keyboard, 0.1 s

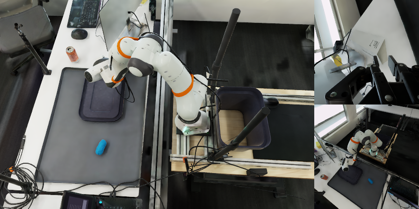R -241 1363 1022, 46 54 70, -29 84 -46, 25. Camera 1454, 0 89 45, 100 0 0

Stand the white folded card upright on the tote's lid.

> d3 f1 w11 e1
